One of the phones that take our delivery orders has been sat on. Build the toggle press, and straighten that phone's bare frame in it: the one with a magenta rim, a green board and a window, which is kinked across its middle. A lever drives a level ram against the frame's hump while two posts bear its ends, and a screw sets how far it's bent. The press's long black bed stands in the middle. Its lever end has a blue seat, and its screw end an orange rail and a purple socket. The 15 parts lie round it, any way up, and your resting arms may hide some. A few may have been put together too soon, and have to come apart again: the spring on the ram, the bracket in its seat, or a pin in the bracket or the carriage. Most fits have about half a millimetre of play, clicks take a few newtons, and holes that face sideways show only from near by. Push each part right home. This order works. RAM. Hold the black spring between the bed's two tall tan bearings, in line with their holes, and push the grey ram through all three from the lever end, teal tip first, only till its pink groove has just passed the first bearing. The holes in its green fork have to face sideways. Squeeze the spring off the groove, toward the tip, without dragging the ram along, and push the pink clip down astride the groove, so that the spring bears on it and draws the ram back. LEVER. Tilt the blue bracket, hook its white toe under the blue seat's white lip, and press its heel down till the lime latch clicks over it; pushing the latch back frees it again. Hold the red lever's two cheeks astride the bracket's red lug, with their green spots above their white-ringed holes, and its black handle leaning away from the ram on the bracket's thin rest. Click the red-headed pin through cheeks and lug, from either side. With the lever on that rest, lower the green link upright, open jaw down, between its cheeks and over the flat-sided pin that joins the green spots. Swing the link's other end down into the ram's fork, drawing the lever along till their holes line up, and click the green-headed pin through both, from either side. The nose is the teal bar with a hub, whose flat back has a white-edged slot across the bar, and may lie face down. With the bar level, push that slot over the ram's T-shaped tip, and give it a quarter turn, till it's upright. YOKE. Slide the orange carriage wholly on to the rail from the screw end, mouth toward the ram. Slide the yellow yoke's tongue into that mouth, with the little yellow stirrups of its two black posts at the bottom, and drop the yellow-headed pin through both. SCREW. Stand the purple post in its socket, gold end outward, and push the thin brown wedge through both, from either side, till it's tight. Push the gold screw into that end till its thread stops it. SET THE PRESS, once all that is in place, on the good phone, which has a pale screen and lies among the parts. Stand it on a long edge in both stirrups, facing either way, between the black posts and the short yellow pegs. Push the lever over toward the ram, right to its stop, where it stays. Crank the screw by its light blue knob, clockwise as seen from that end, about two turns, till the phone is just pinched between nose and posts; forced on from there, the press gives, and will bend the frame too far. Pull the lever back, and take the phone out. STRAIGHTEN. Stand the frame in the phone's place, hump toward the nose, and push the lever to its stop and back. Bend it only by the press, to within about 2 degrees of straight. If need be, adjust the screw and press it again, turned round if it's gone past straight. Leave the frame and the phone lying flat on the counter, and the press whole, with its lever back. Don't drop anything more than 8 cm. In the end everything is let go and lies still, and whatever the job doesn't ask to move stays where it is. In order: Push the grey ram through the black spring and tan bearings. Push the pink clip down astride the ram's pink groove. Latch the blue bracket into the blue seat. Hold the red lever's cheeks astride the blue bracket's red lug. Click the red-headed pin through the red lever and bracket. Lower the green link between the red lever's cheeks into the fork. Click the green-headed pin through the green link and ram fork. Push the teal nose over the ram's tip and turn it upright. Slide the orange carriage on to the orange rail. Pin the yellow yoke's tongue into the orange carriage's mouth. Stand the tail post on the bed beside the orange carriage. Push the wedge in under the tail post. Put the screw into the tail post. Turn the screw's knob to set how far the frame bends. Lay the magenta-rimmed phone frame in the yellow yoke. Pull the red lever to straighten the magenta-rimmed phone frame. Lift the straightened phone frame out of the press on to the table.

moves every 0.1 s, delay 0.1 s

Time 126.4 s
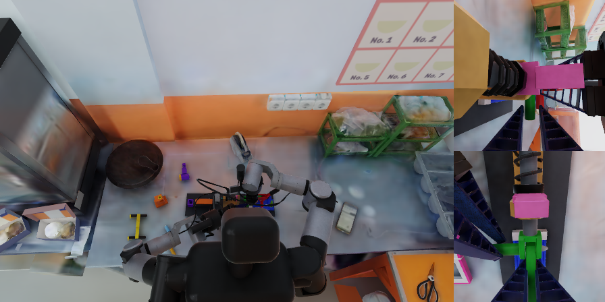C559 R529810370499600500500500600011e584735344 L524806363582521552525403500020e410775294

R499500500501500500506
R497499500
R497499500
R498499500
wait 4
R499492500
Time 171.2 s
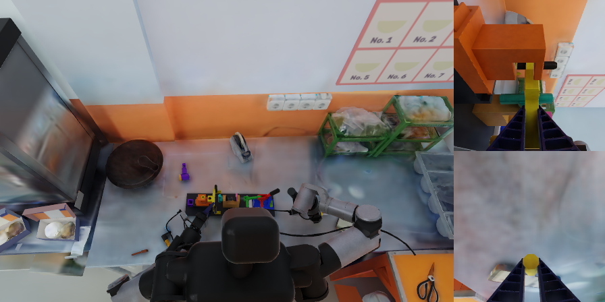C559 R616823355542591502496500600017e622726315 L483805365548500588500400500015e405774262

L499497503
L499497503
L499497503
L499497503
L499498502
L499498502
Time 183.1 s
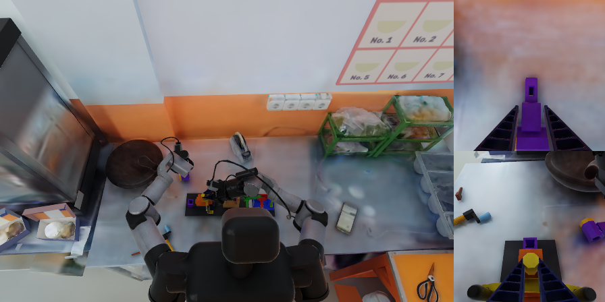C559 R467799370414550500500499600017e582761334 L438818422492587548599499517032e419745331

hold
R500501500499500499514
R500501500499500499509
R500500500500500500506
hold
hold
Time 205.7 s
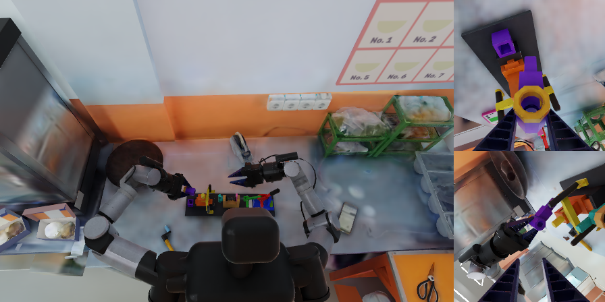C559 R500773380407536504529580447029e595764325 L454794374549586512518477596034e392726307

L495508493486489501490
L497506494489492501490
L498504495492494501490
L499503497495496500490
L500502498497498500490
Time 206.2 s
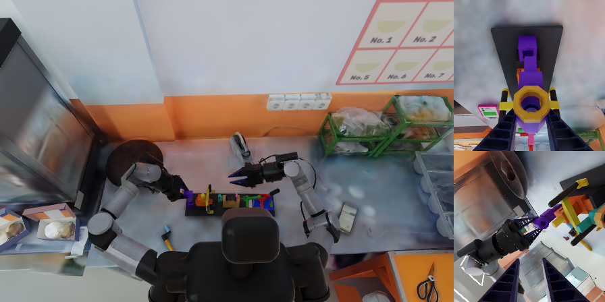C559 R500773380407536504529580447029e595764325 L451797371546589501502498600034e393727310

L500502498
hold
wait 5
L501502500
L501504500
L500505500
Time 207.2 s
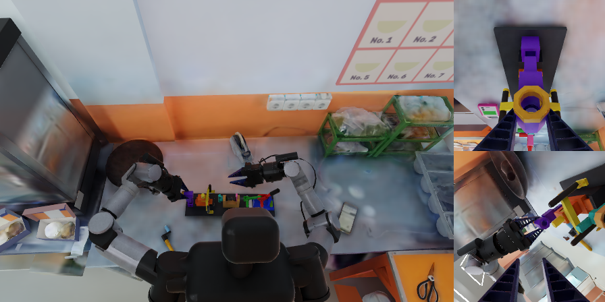C559 R500773380407536504529580447029e595764325 L452798370546589500500500600034e394727310

L500505500
L500503501
hold
hold
hold
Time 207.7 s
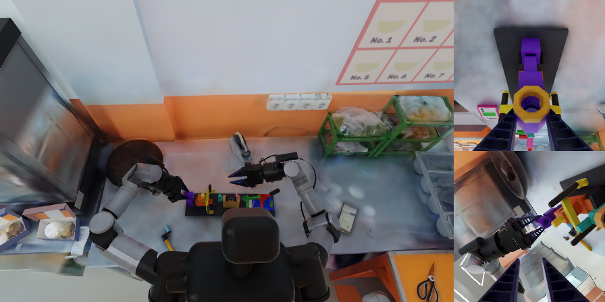C559 R500773380407536504529580447029e595764325 L452799370546589500500500600034e394728310

hold
L500502500501501500490
L500503500
L500504499
L501503500
L501503500
L500503500
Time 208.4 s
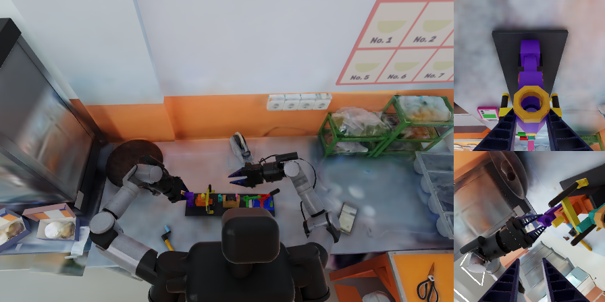C559 R500773380407536504529580447029e595764325 L452800370546589500501499600034e394728310

L500505500
L500506500
L500505500
L500504500
L500505500
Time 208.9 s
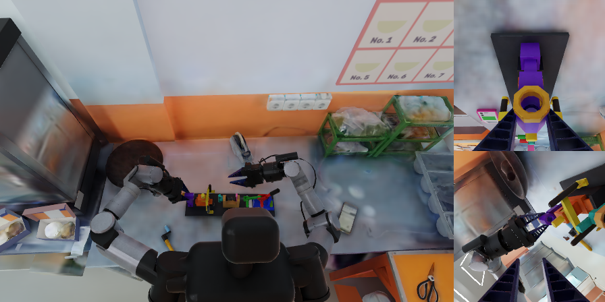C559 R500773380407536504529580447029e595764325 L452802370546589500501499600034e394729311

L500506500
L500506500
L500506500
L500506500
L500506500
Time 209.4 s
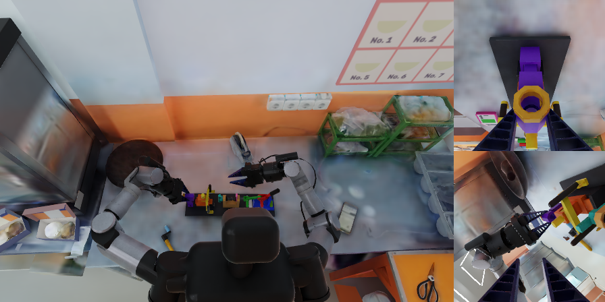C559 R500773380407536504529580447029e595764325 L452805370546589500501499600034e394730311

L500505500
L500505500
L500506500
L500506500
L500506500
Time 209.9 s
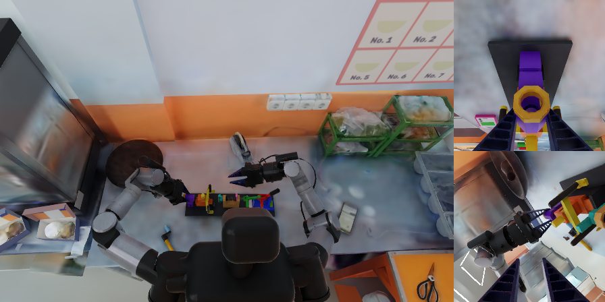C559 R500773380407536504529580447029e595764325 L452808370546589500501499600034e394732311

L500503500
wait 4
L500500499
L500500499500500500514
L500500499500500500509
L500500499500500500507
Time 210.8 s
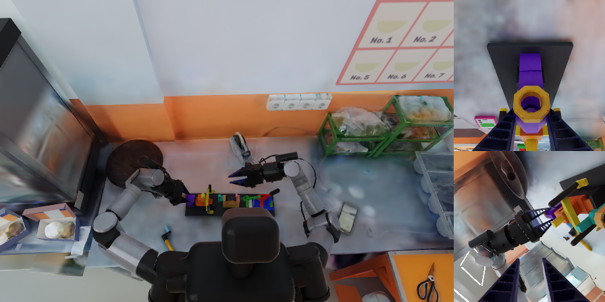C559 R500773380407536504529580447029e595764325 L452809370546589500501499600039e394732311

L501500500
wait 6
L496493500
L492486500
L487478499
L484474497
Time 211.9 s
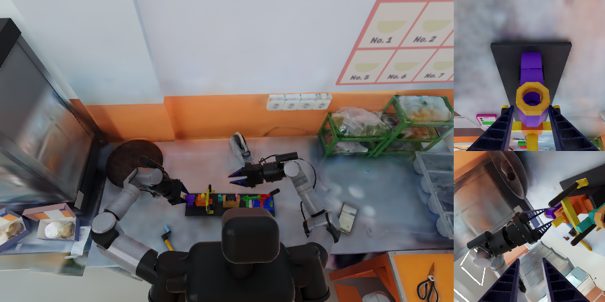C559 R500773380407536504529580447029e595764325 L450805370546589500501499600043e393730309

L481485489500499501500
L482499481
L481508473499499503500
L479509471499498505500
L474512463498496509482
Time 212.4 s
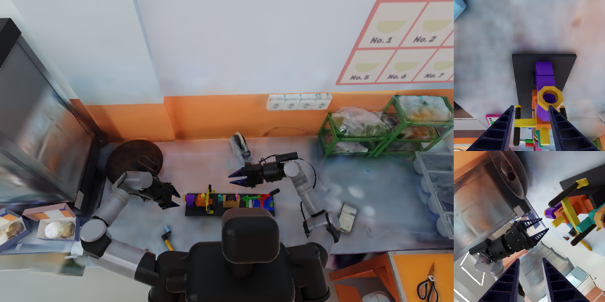C559 R500773380407536504529580447029e595764325 L440802362543590501499499600043e389723301

L469515456497495512482
L467515451497494515490
L466516450496493517500
L467516448496493517500
L468516448496493517500
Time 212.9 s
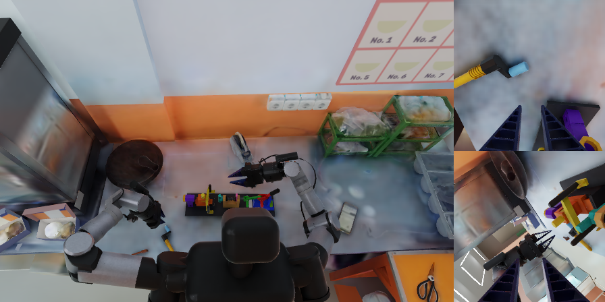C559 R500773380407536504529580447029e595764325 L421809341517599502487500599025e386709286

L468516448496493515500
L468516449497494513500
L472513455497496509500
L478511461498498505500
L482508473499498503500
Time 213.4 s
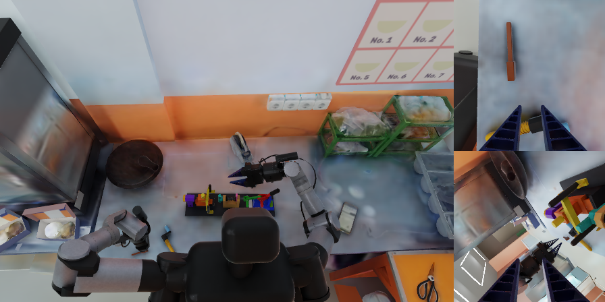C559 R500773380407536504529580447029e595764325 L404817318494600500477499597025e389698277

L488506479
L493503490
L497501496
L498500500
hold
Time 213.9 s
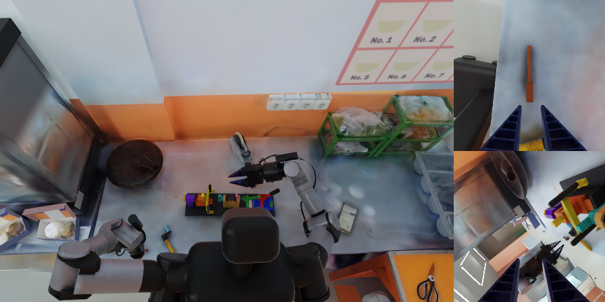C559 R500773380407536504529580447029e595764325 L400819311492600499475500597025e390695275

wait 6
L501509499
L502519499
L503520498
L501517499
L500514500
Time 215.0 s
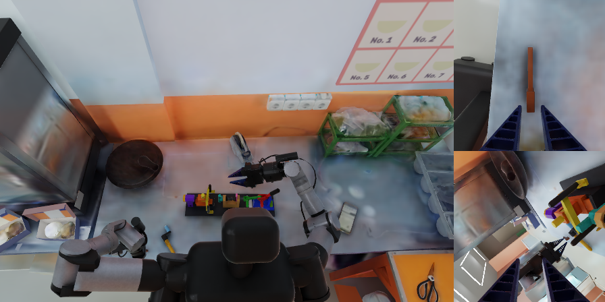C559 R500773380407536504529580447029e595764325 L400825311492600498475500597025e388700277

L500512500
L500508500
L500506499
L500503500
hold
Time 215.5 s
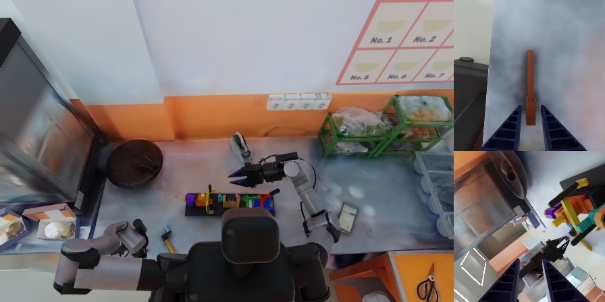C559 R500773380407536504529580447029e595764325 L400830311492600498475500597025e386704279

hold
hold
L501501500500500500475
L500500500500500500475
L500500500500500501489
L500500500500500501491
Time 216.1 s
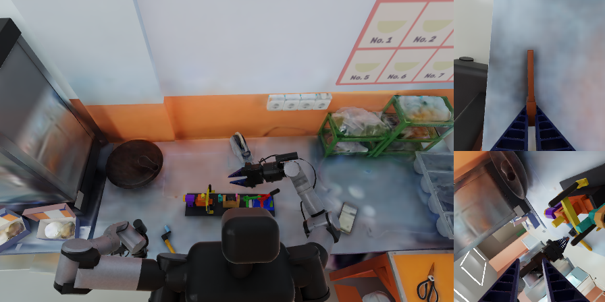C559 R500773380407536504529580447029e595764325 L400830311491600498475499597009e386704279

L502500500500500500491
L501500500500500500491
hold
hold
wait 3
L500494500
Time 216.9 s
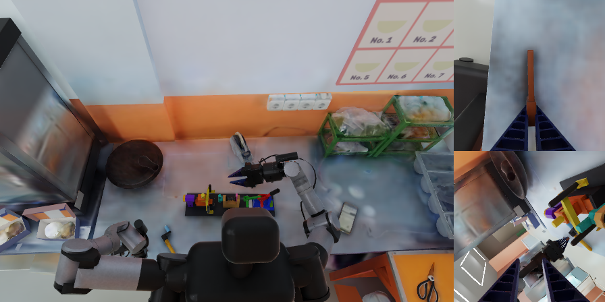C559 R500773380407536504529580447029e595764325 L400830311491600498475499597009e386705279

L500487500
L503479504499506499491
L507475507499511499491
L514479514499521499491
L521485516498529498491
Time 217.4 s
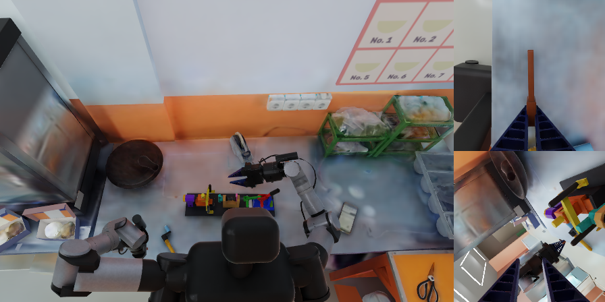C559 R500773380407536504529580447029e595764325 L402822312492600497483501599009e388699277

L525490520499531498491
L524493520500531499491
L525496520501532498491
L525498521502532498491
L525501520503529499491
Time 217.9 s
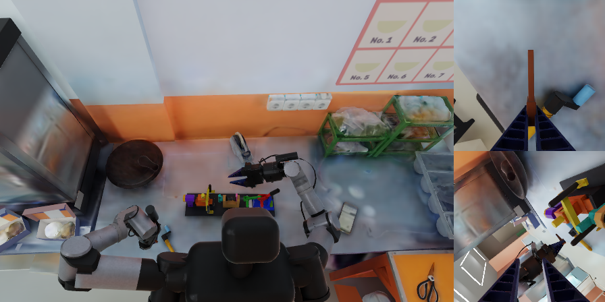C559 R500773380407536504529580447029e595764325 L415818321494600500545503589009e386706282

L525502519503527500491
L523504518504525500491
L523505518505524500491
L523507517504523501491
L525508518505523501491
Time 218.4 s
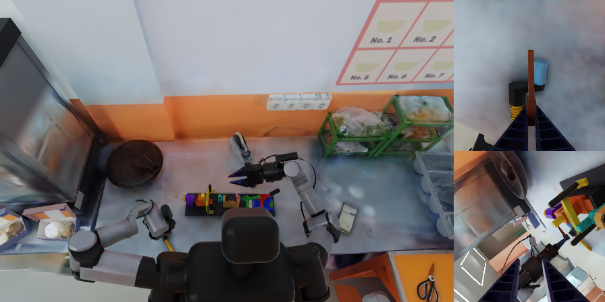C559 R500773380407536504529580447029e595764325 L427820331496599510581498558009e386717290

L527510521506524501491
L530512521507525502491
L531512523508524503491e509538519
L532511523507523503491e512539519
L526508519505516502491
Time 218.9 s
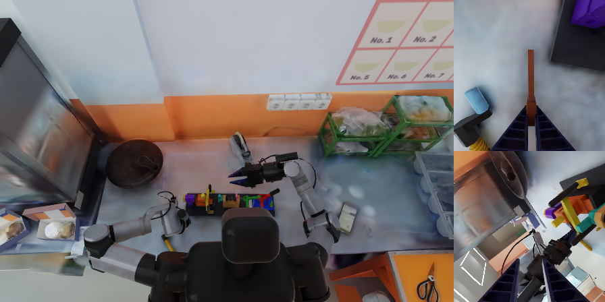C559 R500773380407536504529580447029e595764325 L441824341499597523598497520009e388732299

L519506515504510503491
L512504511503507503491
L508503507502505501491
L502501504
hold
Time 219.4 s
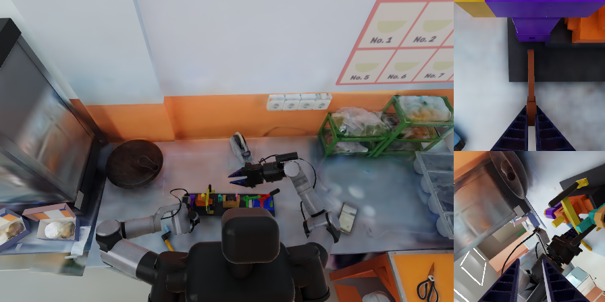C559 R500773380407536504529580447029e595764325 L451827348500595530600500500009e393742305

hold
hold
L500500502499500500491
L500500503498500499491
L500499505498499499491
L499499505498499499491
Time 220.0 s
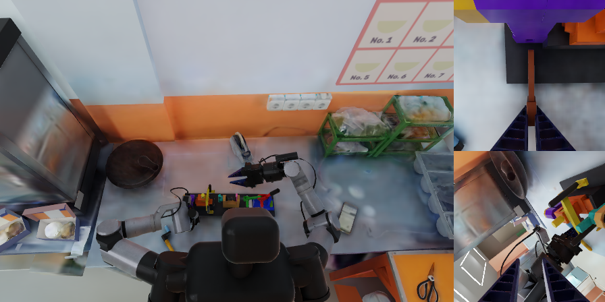C559 R500773380407536504529580447029e595764325 L452827349501596528600499499009e394742306

L500499504
L500500502
hold
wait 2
L500500502
L500500504501500499491
